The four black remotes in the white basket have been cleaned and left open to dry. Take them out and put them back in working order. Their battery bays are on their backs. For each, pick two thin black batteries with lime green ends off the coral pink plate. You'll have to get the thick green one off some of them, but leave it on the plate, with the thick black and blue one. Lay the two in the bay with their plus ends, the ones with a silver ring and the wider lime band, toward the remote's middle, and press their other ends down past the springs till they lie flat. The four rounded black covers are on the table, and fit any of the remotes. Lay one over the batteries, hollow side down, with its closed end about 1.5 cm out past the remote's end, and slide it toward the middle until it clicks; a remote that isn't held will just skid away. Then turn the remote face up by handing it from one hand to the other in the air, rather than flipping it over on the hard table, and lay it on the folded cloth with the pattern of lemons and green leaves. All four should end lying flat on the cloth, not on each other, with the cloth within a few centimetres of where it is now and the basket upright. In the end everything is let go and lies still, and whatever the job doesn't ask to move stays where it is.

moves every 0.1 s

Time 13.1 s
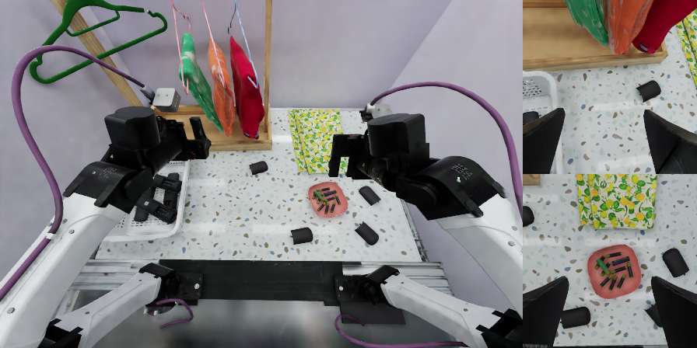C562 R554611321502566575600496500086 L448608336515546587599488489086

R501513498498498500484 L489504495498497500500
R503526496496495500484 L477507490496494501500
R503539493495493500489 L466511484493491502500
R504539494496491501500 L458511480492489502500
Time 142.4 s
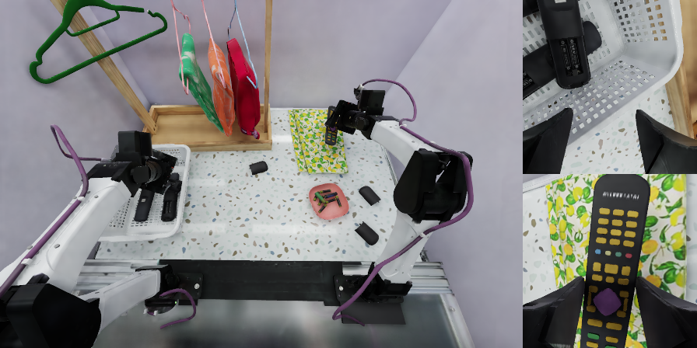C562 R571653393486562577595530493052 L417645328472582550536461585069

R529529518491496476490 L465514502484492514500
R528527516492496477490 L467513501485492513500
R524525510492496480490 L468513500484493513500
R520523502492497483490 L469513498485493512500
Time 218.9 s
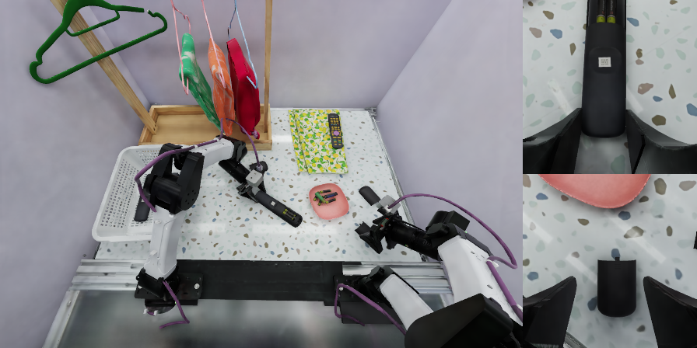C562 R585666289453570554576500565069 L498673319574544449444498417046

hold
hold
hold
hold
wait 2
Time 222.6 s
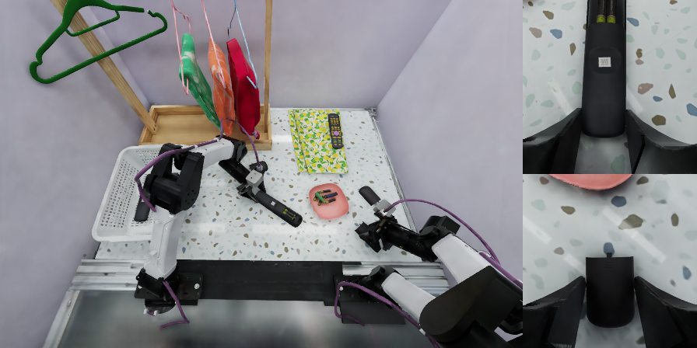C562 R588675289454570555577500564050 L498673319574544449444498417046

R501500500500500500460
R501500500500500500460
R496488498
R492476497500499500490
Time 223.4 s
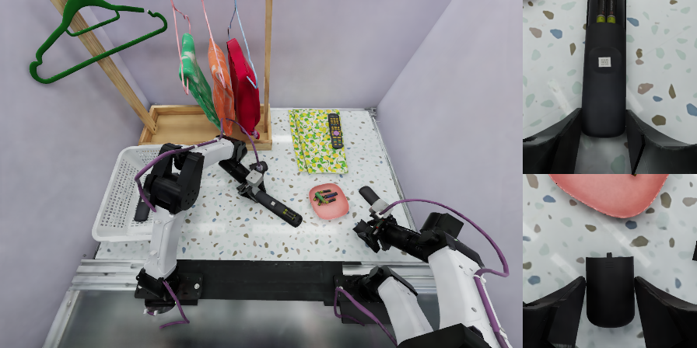C562 R581664288455568557571489569050 L498673319574544449444498417046

R462495481493501508490
R458499482492501509490
R451499482492500508490
R465498487494503506490
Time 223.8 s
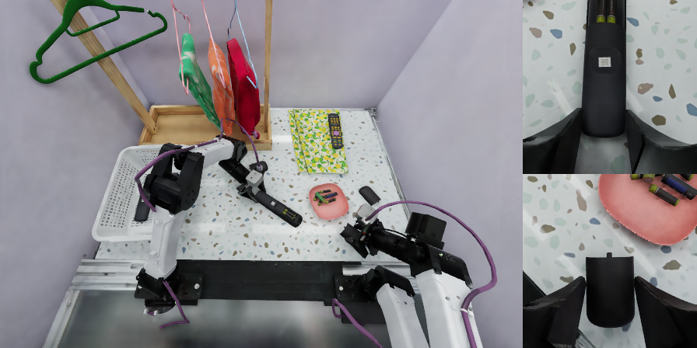C562 R567662284447567552565491576050 L498673319574544449444498417046

R469498496494506506490
R470499504493508505490
R462498510495506504490
R472495513498508503490
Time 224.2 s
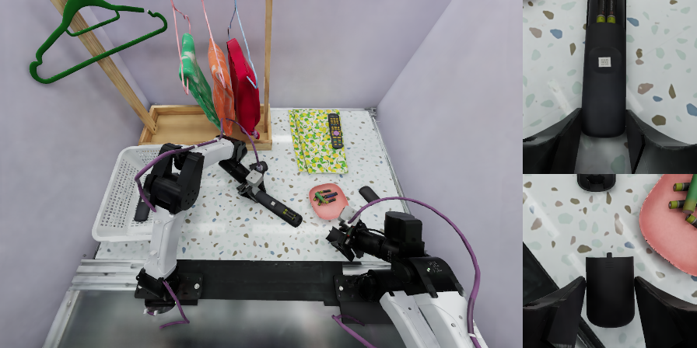C562 R554661281442568545559497581050 L498673319574544449444498417046

R477493523500512503490
R476493529501513503490
R466492531502508503490
R471490527504506504490
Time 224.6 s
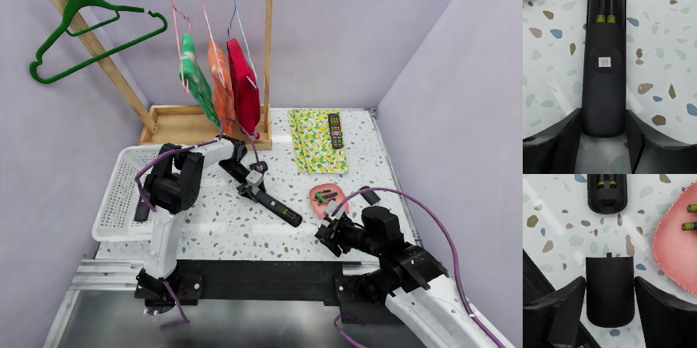C562 R546663284443571541560501580050 L498673319574544449444498417046

R470484534507507505490
R466479539509506506490
R456476542510503507490
R462476537509503507490
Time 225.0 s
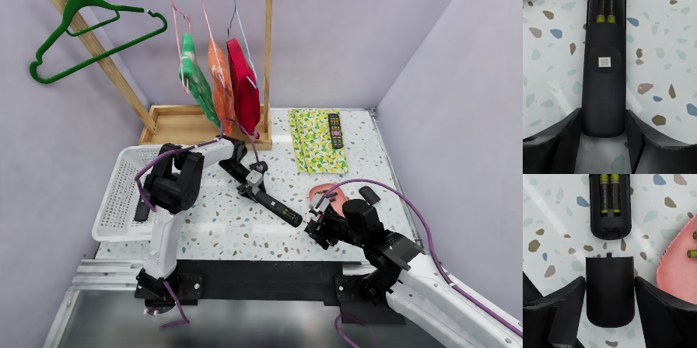C562 R538664289444573540559501580050 L498673319574544449444498417046

R464479537510504508490
R466480535511503509490
R464482534510502509490
R466484531509502508490
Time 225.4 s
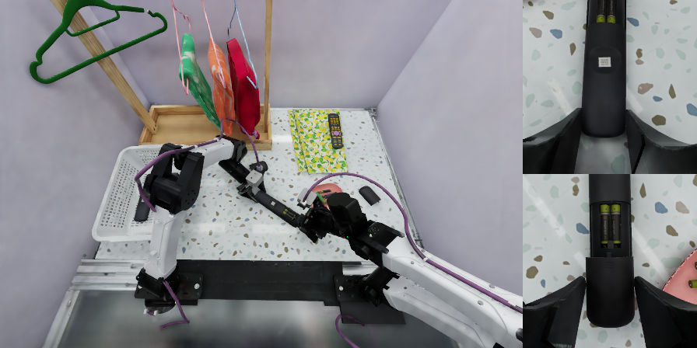C562 R531666294444572540559500581050 L498673319574544449444498417046

R470482529509502508490
R474482526509502508490
R479485523509502508490
R483488519508502508490
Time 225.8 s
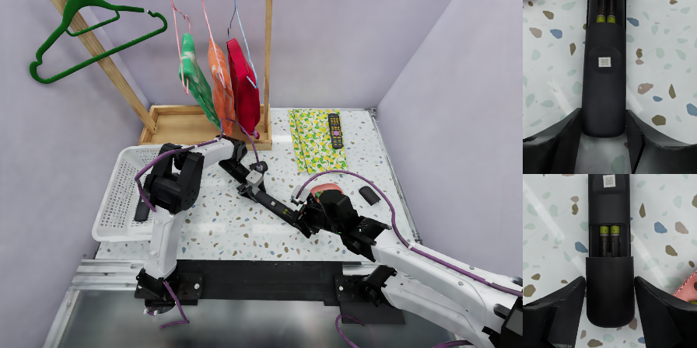C562 R527667298442570542558499582050 L498673319574544449444498417046

R484490517507502507490
R486493514506502506490
R487496512505502505490
R489496510504502505490
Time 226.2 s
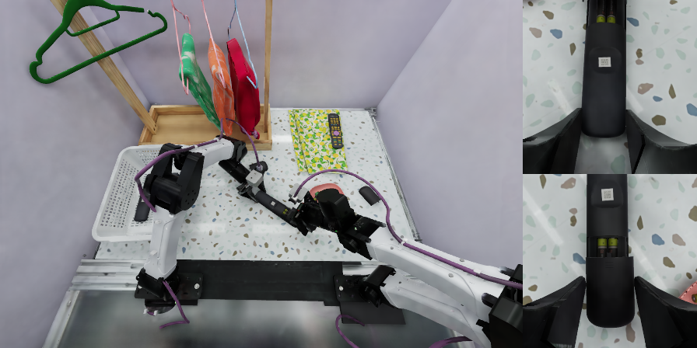C562 R525667300441568543557498582050 L498673319574544449444498417046

R491495509504502505490
R493494508504502505490
R494494507503502504490
R495495505503502504490
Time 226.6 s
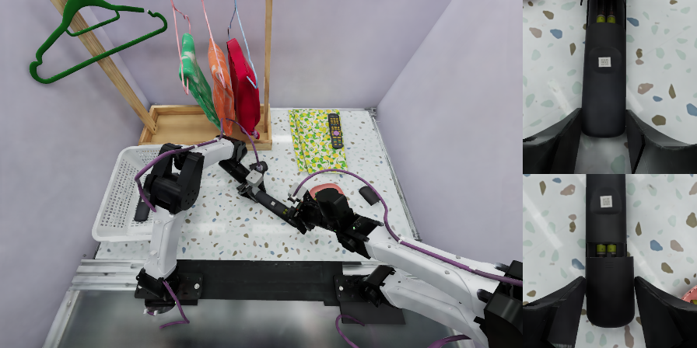C562 R524667301440567544557498582050 L498673319574544449444498417046

R496496504502502503490
R496495504502502503490
R496496504502502503490
R497497503501502502490
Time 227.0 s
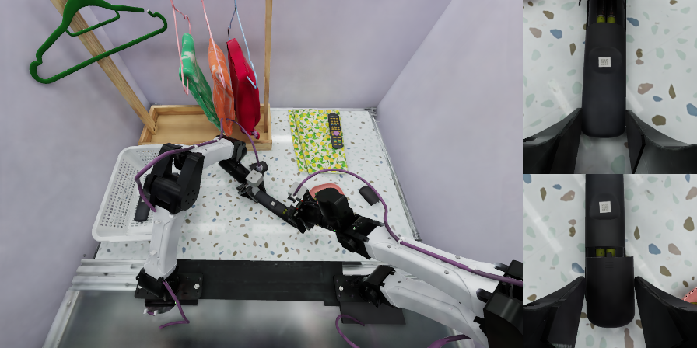C562 R523666302439565546558498581050 L498673319574544449444498417046

R499498502
R500500501
hold
hold
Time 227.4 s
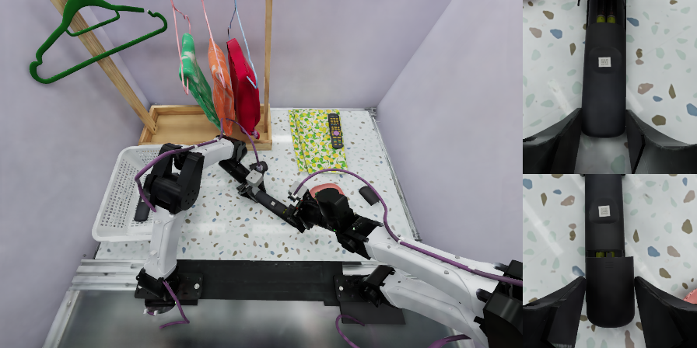C562 R523666302439564546559498581050 L498673319574544449444498417046

R499503498499499499490
R498506497
R498506497499498499490
R499506498499498499490
R500506499498499499490
